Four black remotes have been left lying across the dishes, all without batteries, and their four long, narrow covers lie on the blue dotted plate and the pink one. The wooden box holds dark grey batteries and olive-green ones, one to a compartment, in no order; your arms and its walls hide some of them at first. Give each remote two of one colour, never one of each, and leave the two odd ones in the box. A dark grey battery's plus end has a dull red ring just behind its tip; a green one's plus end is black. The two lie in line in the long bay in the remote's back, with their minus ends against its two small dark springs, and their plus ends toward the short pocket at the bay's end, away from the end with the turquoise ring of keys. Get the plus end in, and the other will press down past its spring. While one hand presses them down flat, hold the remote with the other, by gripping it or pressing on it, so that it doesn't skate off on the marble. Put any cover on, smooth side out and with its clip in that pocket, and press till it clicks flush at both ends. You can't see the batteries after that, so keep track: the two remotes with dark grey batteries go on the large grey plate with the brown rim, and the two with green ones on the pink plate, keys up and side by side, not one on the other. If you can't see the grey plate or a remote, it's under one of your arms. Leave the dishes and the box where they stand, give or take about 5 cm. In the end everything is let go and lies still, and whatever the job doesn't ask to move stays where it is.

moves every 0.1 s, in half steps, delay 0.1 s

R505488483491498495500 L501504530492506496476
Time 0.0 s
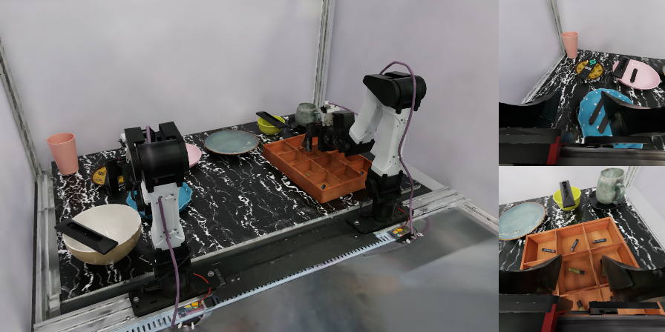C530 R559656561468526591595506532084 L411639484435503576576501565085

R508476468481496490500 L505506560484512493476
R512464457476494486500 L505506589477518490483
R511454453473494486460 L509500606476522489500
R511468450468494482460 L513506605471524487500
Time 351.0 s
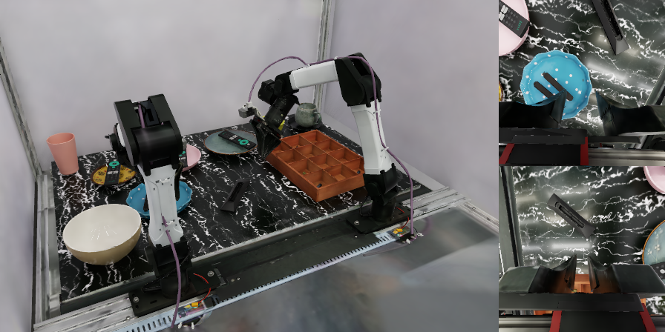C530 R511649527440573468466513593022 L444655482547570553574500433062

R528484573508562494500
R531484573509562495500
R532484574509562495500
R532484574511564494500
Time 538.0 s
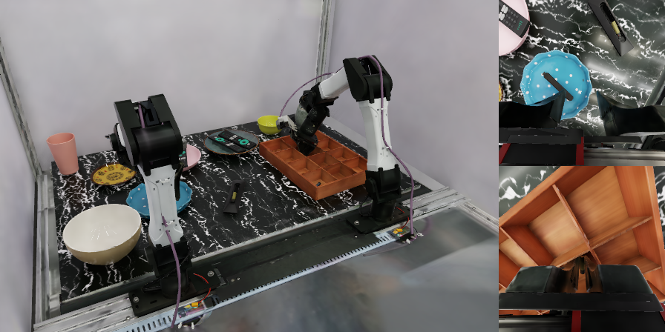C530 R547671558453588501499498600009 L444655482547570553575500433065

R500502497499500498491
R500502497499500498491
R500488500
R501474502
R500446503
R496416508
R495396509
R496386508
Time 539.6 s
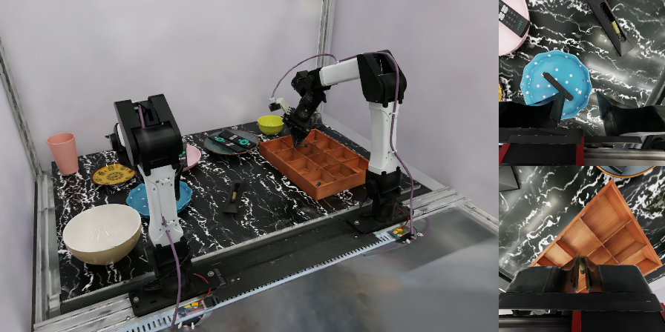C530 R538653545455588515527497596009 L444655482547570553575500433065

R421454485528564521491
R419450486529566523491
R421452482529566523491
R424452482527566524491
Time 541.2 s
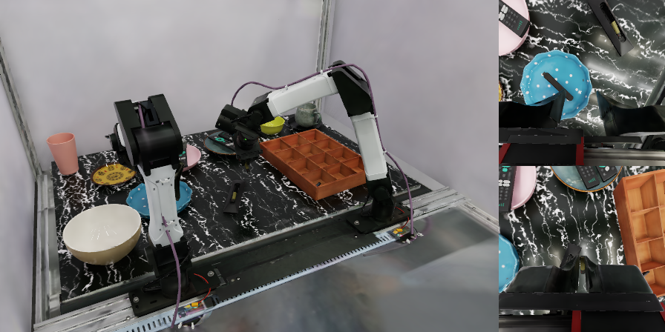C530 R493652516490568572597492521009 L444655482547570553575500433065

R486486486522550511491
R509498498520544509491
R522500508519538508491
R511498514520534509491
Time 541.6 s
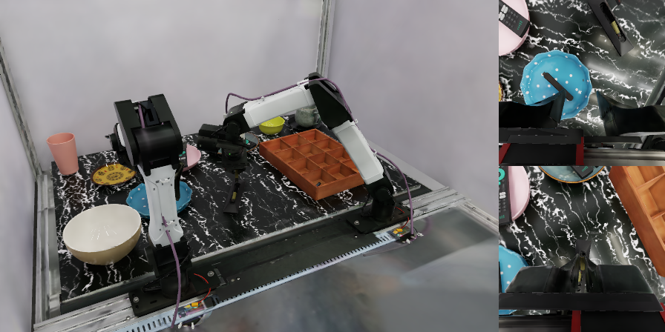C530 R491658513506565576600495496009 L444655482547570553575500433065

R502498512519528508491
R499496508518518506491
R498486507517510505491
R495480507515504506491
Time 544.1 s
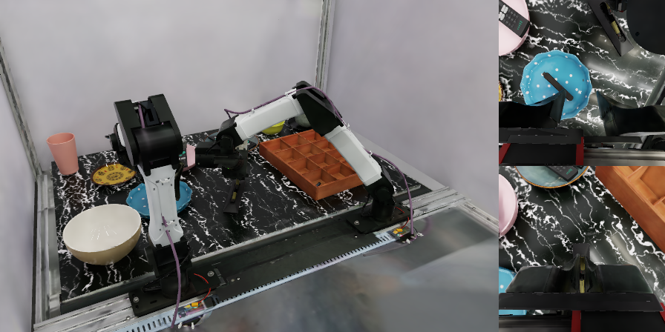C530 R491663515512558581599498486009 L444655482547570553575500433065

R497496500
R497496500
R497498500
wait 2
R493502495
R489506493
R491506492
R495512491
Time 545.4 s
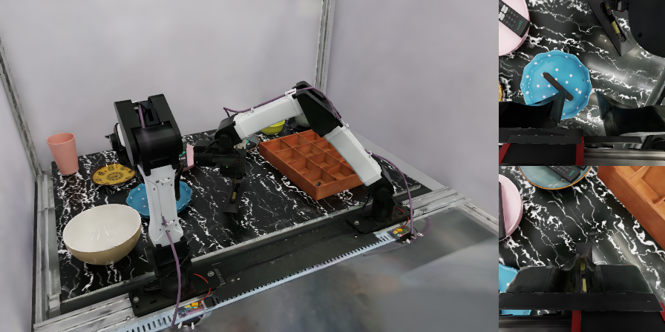C530 R489661514511558581599500486009 L444655482547570553575500433065

R503512495
R502510496
R502508496
R502504499
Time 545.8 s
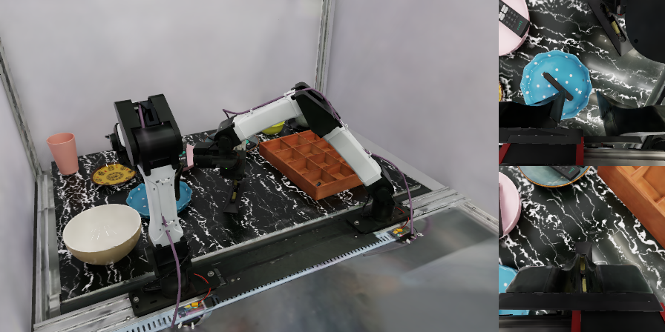C530 R489663514512558581599499486009 L444655482547570553575500433065

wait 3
R504506499499498498491
R504510499
R504512499497498497491
R506514498
R504516499499498496491
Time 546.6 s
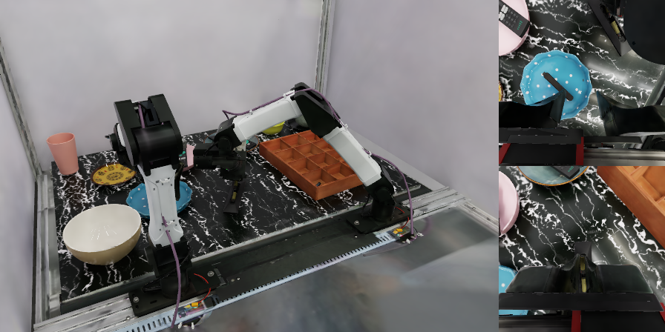C530 R490663514512558580599498486009 L444655482547570553575500433065

R504518499
R504522499498498494491
R507522499498498494491
R504520499
R504514499
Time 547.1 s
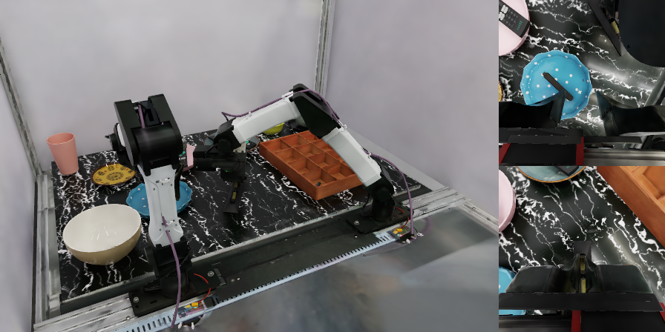C530 R490665514513558580599497486009 L444655482547570553575500433065

R502512496
R501512492
R500512487499496496491
R499510486499494496491
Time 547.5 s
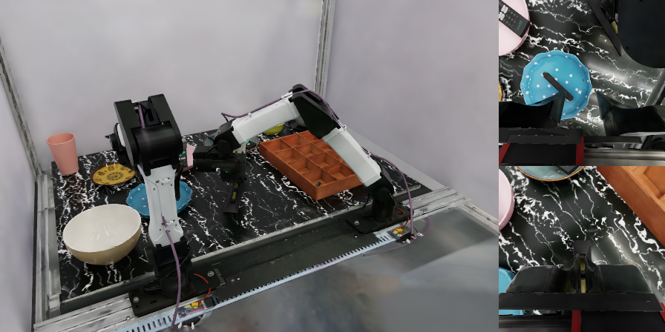C530 R490666513513558580599496487009 L444655482547570553575500433065

R500508490
R501506494
R503506497
R503506497
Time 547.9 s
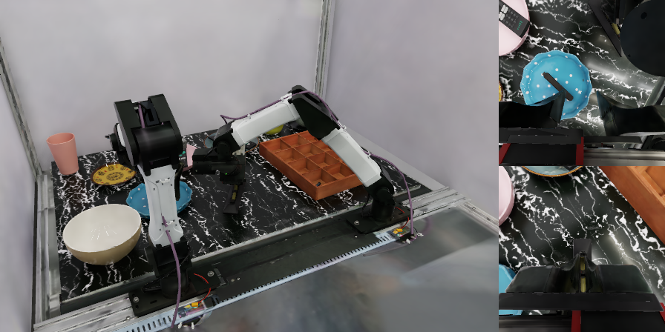C530 R489666512512558580599496488009 L444655482547570553575500433065

R503506497
R503506497
R503506497
R503506497
R502504499
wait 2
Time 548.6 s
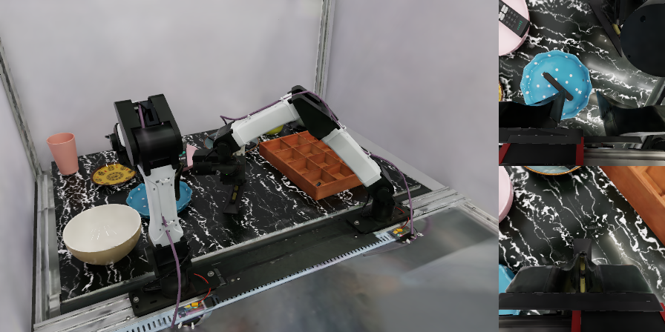C530 R490666512512558580599495489009 L444655482547570553575500433065

R500500500
R500498500
R500498500500500500514
R500498500500500500511
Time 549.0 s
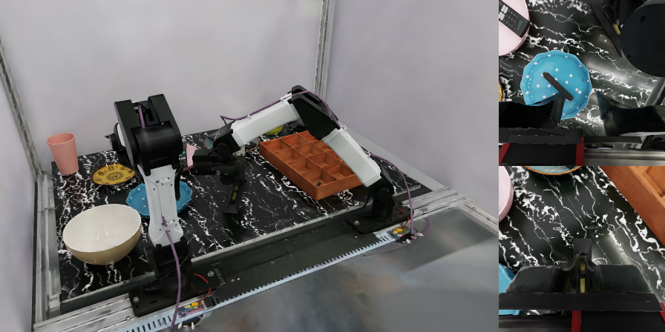C530 R490666512512558580599494489015 L444655482547570553575500433065

R500498500500500500510
R498496501
R498494501
R498494501
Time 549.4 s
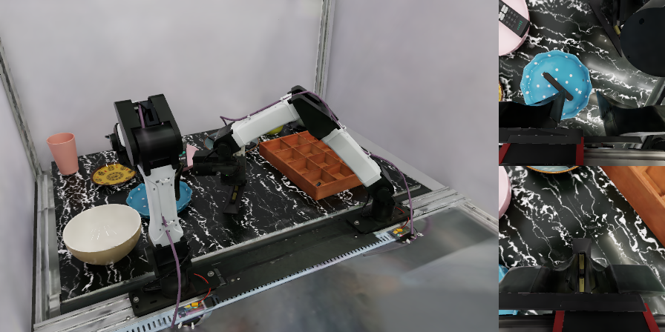C530 R490667512512558580599494489020 L444655482547570553575500433065

R498494501
R498494501
R498494501
R498494501
R498494501
R498494501
R498494501
R498496501
R498494501
R498494501
R498496501
R498496501
R498496501
R496480501501500507500
R491464502502500512500
R488444502501500517500
R486428501502500522500
R493434503490502519486
R499448506477502513486
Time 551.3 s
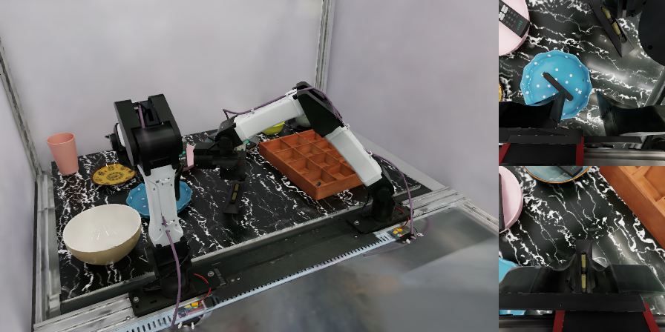C530 R488658511507560580599502489009 L444655482547570553575500433065

R505476506461500509491
R506492508450500505500
R507500505444500504500
R500502497440498505500
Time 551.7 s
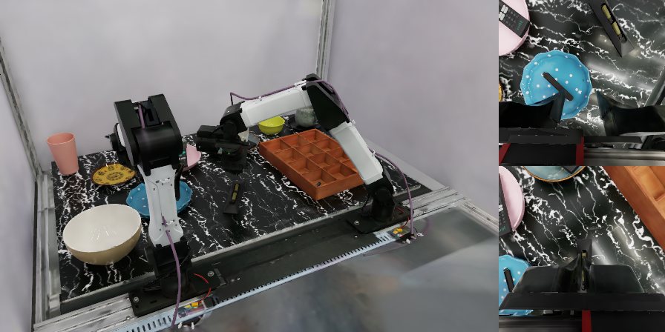C530 R490657513507576565599502486003 L444655482547570553575500433065

R497502487443496505500 L531496500505490496500
R498504481445494506500 L560492501509480495500
R498506481451494503500 L574488499513472494500
R499510483453494502500 L580478510519466495500
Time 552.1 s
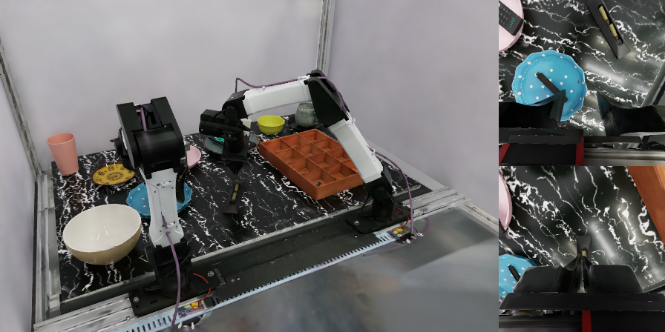C530 R490657513504589546599502487003 L454656479547569556578499437065

R499512486453496502500 L570476523522458495500
R500518487457496501500 L563484526519456495500
R501532486455496498500 L563484526519452492500
R503540485455496498500 L561480530522448492500
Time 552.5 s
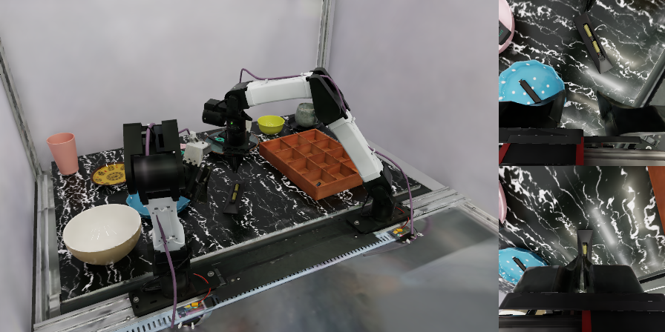C530 R489656512501595531599503487003 L466656478541565564584500446065

R500540484456496497500 L556480531524448491500
R500542487468496498500 L558478533525446490500
R498544488477498498500 L556478534527444489500
R498546488486498499500 L553478534527444489500
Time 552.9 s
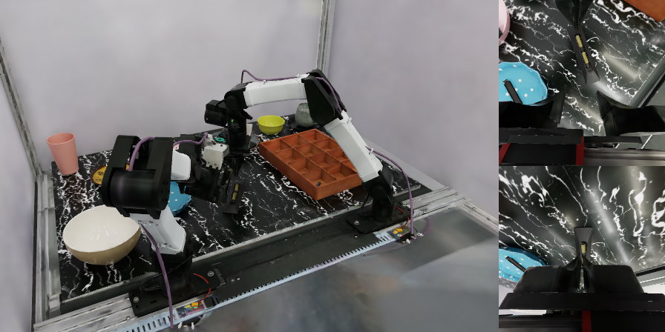C530 R490659512501599517599501487003 L480658477532561572591501458065

R499546493490498498500 L536496535530444489500
R502550493492498496500 L515510537528444487500
R502548496492500496500 L502526534525446490500
R500546497495500497500 L498512532527454489500
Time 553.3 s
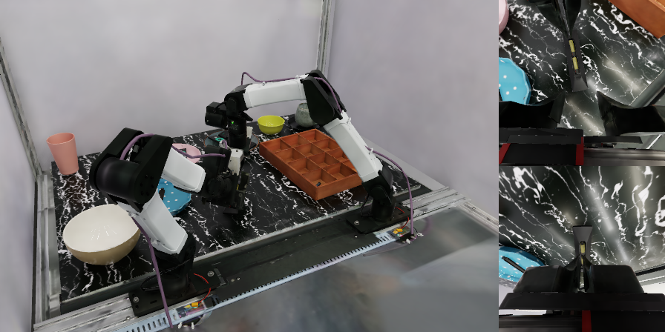C530 R490661511501599515599501488003 L487665477519558579597503475065

R502540499495500497500 L497494538528464487500
R503538497493500495500 L493486536528472487500
R503536500493500495500 L492486532524478488500
R503536497493500495500 L495490525519484492500
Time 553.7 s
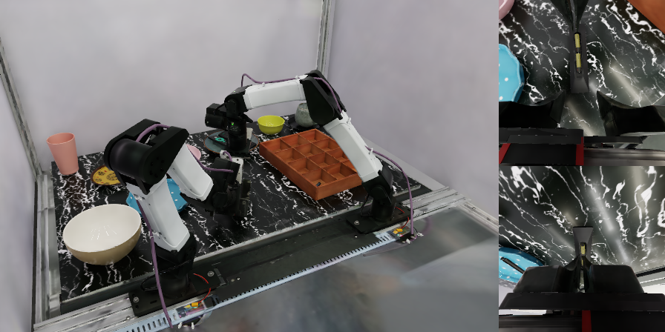C530 R490662511501599515599501488003 L487668479512553584599502484065

R502534496493500495500 L498488523516488492500
R502530496495500497500 L498490520515488493500
R502520499 L498492517515490493500
R502508499 L497498515513490494500
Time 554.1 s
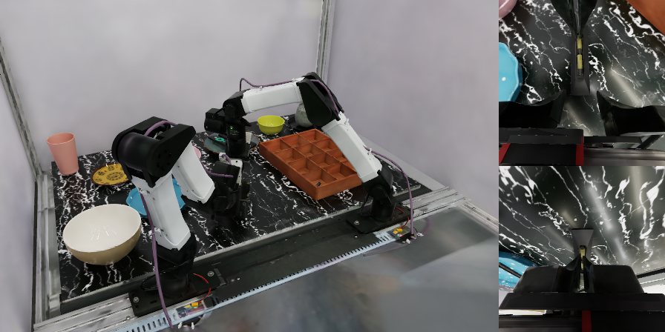C530 R490666510503599513599499488003 L487670480512552585599501485065

L497494513513490494500
L499486514513492494500
L496486511512492496500
R503498503 L496486511510492497500
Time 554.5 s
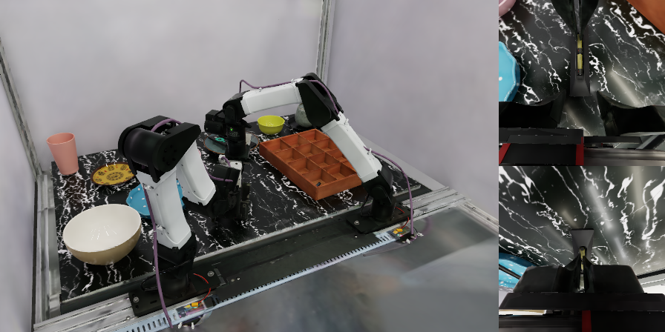C530 R490667510503599512599499488003 L487670480512551585599501486065

L496486511510492497500
L496486511510492497500
L496488508509492498500
L498490507506494498500
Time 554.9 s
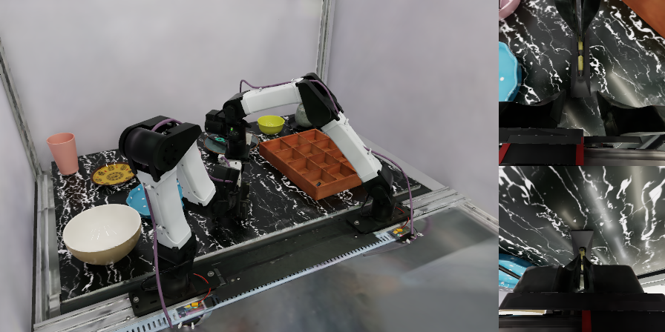C530 R490667510503599512599499488003 L487669481511548587599500488065

L498494504
hold
hold
hold
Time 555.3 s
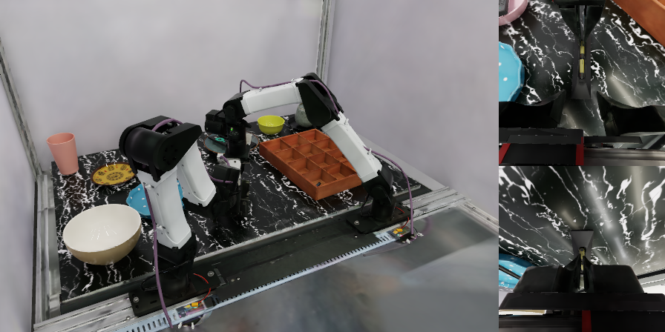C530 R490667510503599512599499488003 L487668482509546588599500490065

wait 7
L499508498
L496514498498504501500
L497514500
L501504502
hold
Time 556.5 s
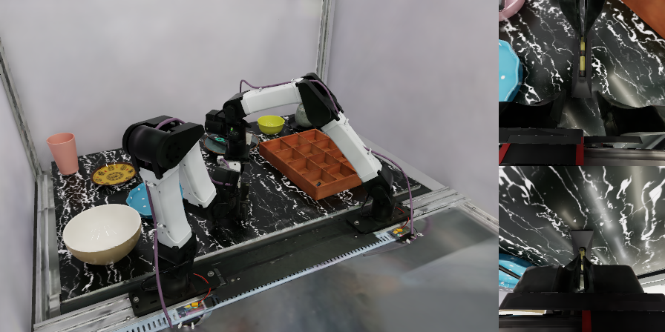C530 R490667510503599512599499488003 L486670481509547588599500489065

hold
hold
hold
L501500502500502500465
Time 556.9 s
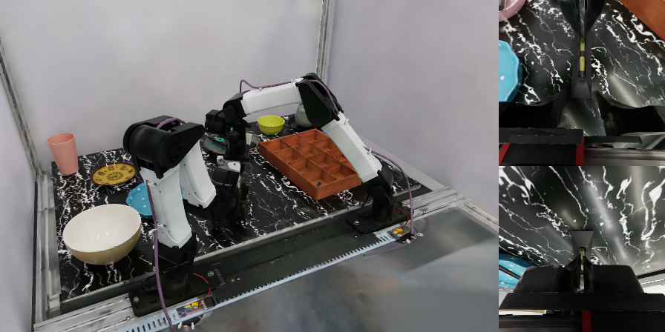C530 R490667510503599512599499488003 L486670481510547588599500489065

L500500500501502502465
L500500500501502502475
L500500500501502502487
L500500500500500500487
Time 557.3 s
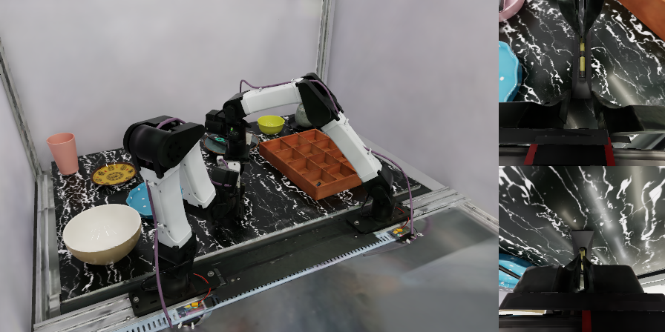C530 R490667510503599512599499488003 L486670481511546588599500488044

L500500500500500500487
R500504500
R503510500499500498500
R503516497499500496500
R503522495498498494500
R503524495498498494500
R505526496498500494500
R509538495497500490500
R515550493494500487500
R522564492493500482500
R525570493492500481500
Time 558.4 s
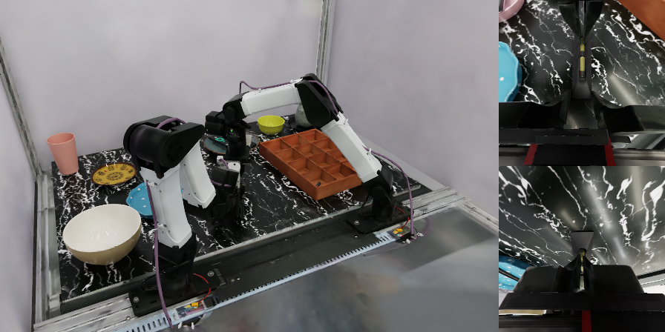C530 R490669510505599511599497488003 L486670481511546588599500488044

R524562491493500482500
R524562491493500482500
R522562490495500484500
R518554493496500485500
R516546495496500488500
R516540495496500488500
R512536496497500490500
R511530494498500491500
R507526497498500494500
R504520499
R506522498
R506522498
R506522498
R506522498
R506522498
R506522498
R505522496
R504520499
R504520499
R504518499
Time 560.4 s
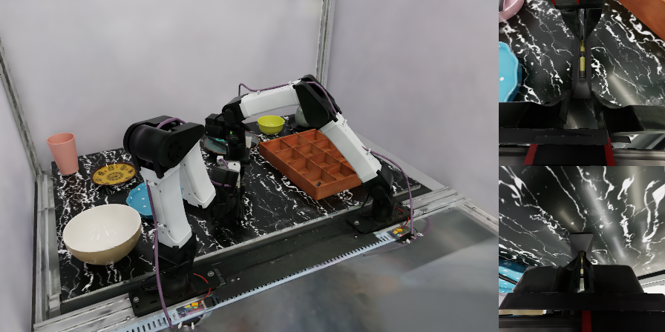C530 R490670510505599511599496488003 L486670481511546588599500488044

R503514497
R504514499
R504514499
R504514499
R504514499
R504514499
R504514499
R504514499
R503514497
R504514499
R502508499499500498500
R500502500
R493468503502500509500
R487434506505500516500
R485436504505500516500
R484438503505500516500
R485442479506500513500
R483444460504502512500
R484446459504502512500
R485448450503504510500
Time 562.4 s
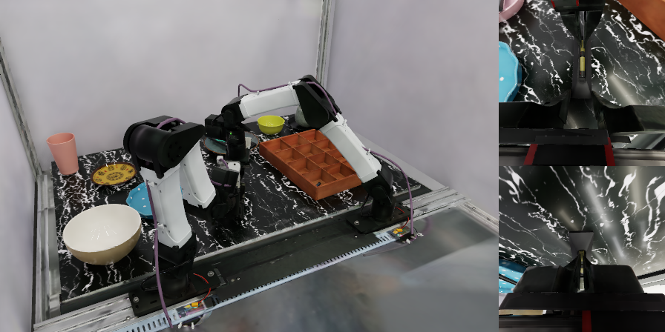C530 R490670507505599511599496489003 L486670481511546588599500488044

R489448455503504510500
R491450461503506510500
R491450464503506510500
R492450465502506509500
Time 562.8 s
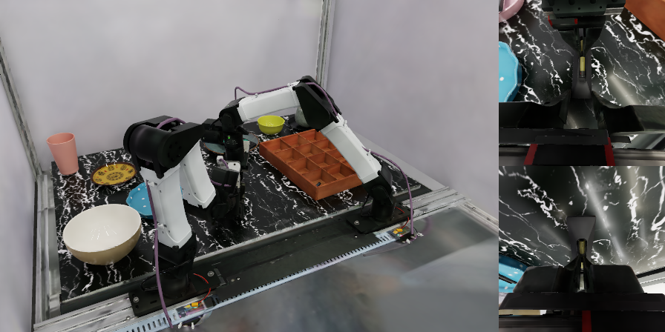C530 R489670503506599513599495488003 L486670481511546588599500488044

R492450465500504510500
R492456465498502510500
R492462468496502511500
R492468468495500509500
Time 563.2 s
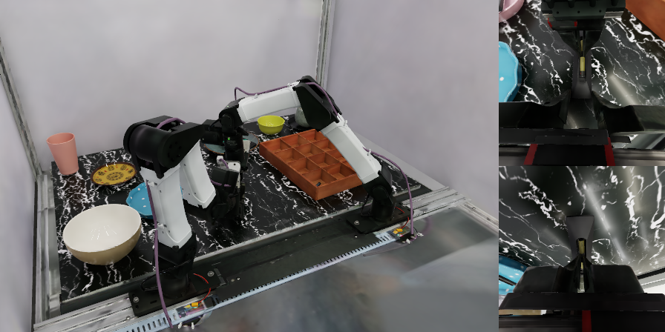C530 R489670503507599515599495486003 L486670481511546588599500488044

R491474466495500509500
R492474468495500509500
R491474466495500509500
R492474468495498509500
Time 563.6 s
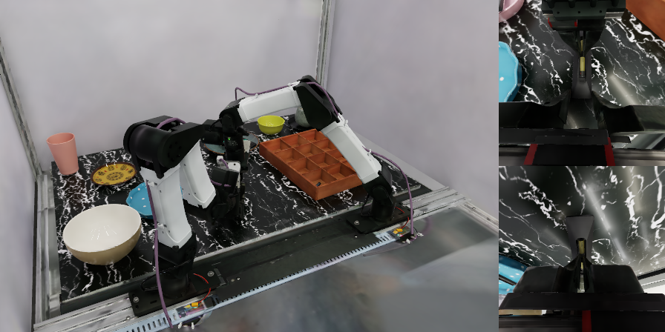C530 R489670503506599515599496486003 L486670481511546588599500488044

R492474468495498509500
R491474466495498509500
R491474466493498508500
R492474468493498508500
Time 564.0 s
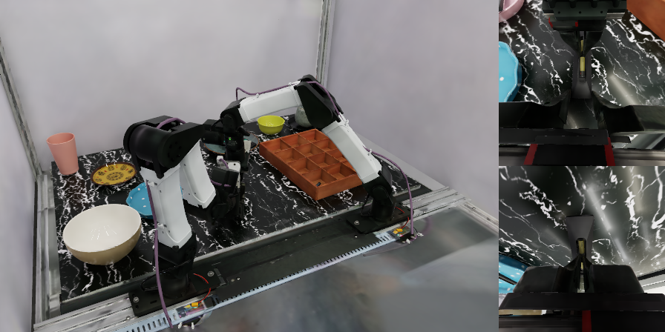C530 R489670503505598516599497485003 L486670481511546588599500488044

R492474468492498506500
R493476469492498506500
R492480471491498505500
R496488473491498502500
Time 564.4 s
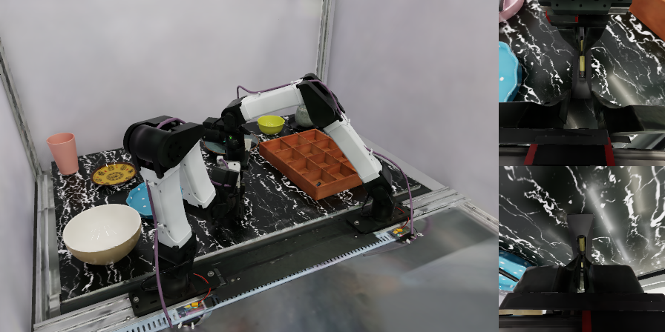C530 R489666503503598518599500485003 L486670481511546588599500488044

R498500476490498500500
R499508480490498498500
R499512483490500498500
R499514486490500498500
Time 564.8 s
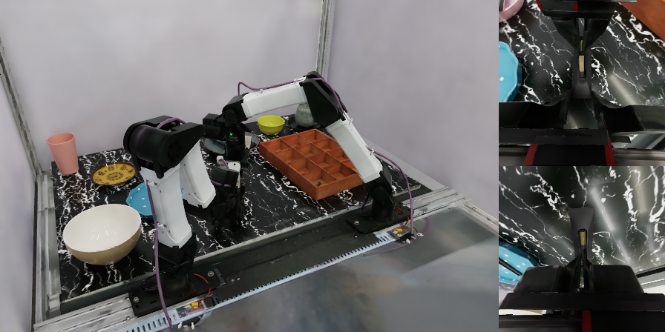C530 R488665501502598518599501486003 L486670481511546588599500488044

R499514486490500498500
R499514486490500498500
R499514486490500498500
R499514486490500498500
R499514486490498498500
R499514486490498498500
R499514486490498498500
R500516487490500498500
R501520489490500498500
R502522490489500496500
R504526492491500495500
R504528492489502493500
R503530495489502493500
R505530493489502493500
R503530495489502493500
R503530495489502493500
R503530495489502493500
R506530501489502493500
R507530505489504493500
R509530511489506493500
R510530515489506493500
R511530520489508493500
R513530526491508495500
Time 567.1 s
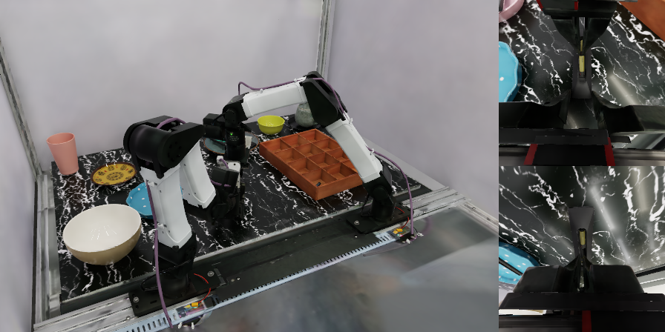C530 R489665501502599516599501485003 L486670481511546588599500488044

R513530526492508493500
R512530524495506494500
R510530525498506491500
R511530527499506493500
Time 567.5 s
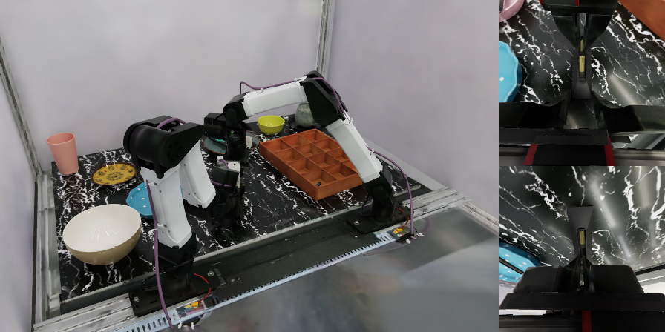C530 R489665501501599513599501484003 L486670481511546588599500488044

R511530527499506493500
R511530527499506493500
R510530525501504492500
R509528524501504492500
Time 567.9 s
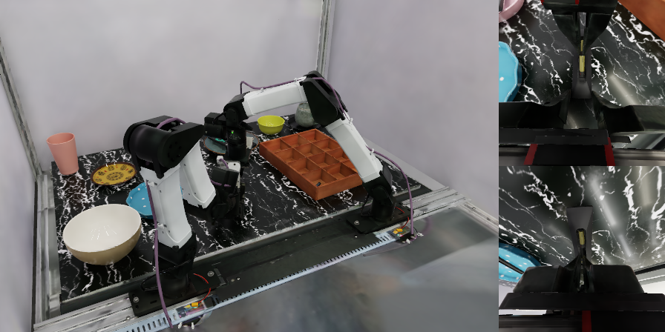C530 R489666502502599511598500482003 L486670481511546588599500488044

R507520518505502493500
R502504512
R498490510507498502500
R498490510507498502500
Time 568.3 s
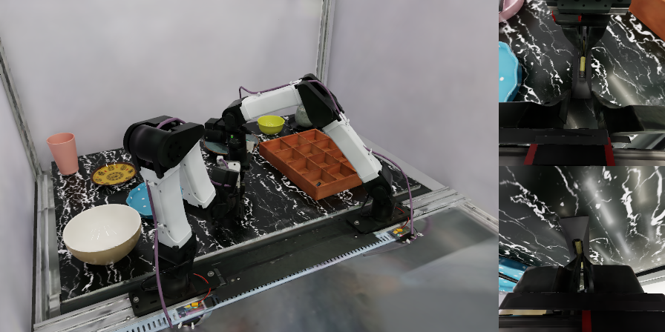C530 R490670503505599510598497481003 L486670481511546588599500488044

R498492510506498501500
R496492508
R496492508
R496492508
R498492507
R501494507
R501496507
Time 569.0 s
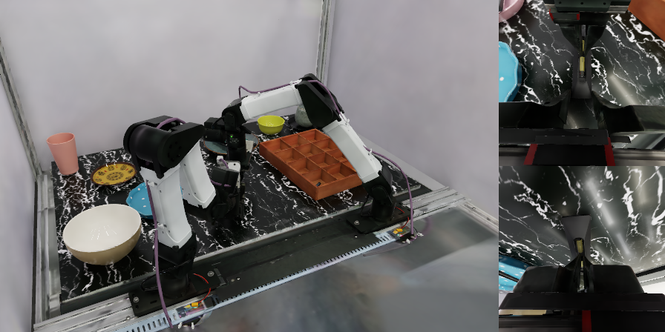C530 R490669503505599511598497481003 L486670481511546588599500488044

R501496507
R501496507
R499498506
R501500504
